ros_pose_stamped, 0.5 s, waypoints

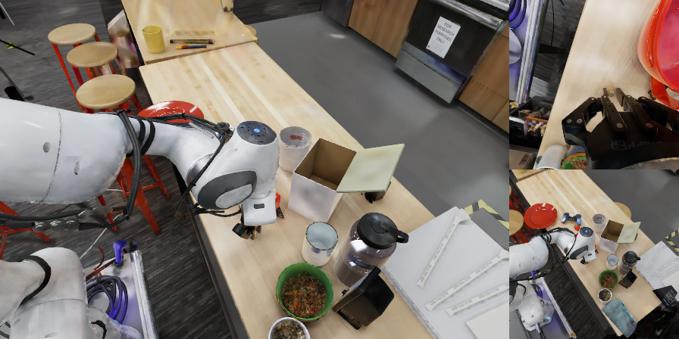R 419 57 23, -2 1 -100, 91 41 -2, 24. Camera 250 -289 697, 29 60 -75, 90 -44 0
pose: {position: {x: 0.4188, y: 0.0568, z: 0.0231}, orientation: {x: -0.542, y: -0.840, z: 0.004, w: 0.011}}
gripper: {position: 0.0241}

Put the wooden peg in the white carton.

pose: {position: {x: 0.4189, y: 0.0552, z: 0.0190}, orientation: {x: -0.542, y: -0.840, z: 0.001, w: 0.000}}
gripper: {position: 0.0001}
